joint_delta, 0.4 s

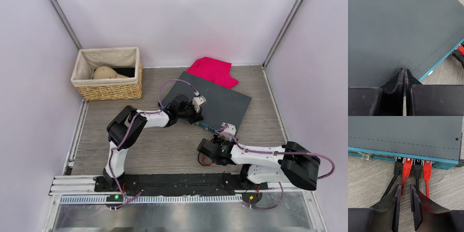R joints 61 68 24 -30 56 76, 198 -198 45, 80 -26 -54, -35 -93 -8, 13. L joints -45 119 69 22 26 4, 327 -125 61, 25 -87 -42, -93 -34 16, 0. Camera -174 6 951, 50 2 -87, -1 -100 -3

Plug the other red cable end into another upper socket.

R492453553401503503499 L500500500500500500501
